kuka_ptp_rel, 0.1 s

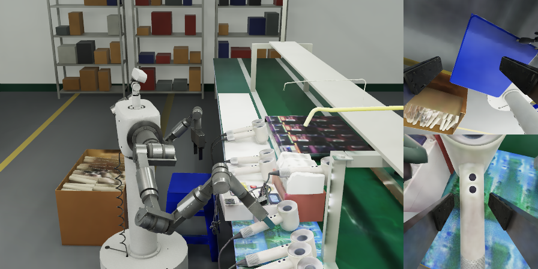R joints 80 -19 -24 -85 75 104 -24, 334 -846 56, 63 -1 -78, 0 -100 1, 56. L joints -118 -87 105 -109 -12 135 -21, 477 431 -194, 2 1 -100, 1 -100 -1, 94. Torso joints 0. Base. Camera -383 -2151 947, 30 89 -34, 95 -32 0

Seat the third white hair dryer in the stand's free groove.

R: GRIP(56.0)
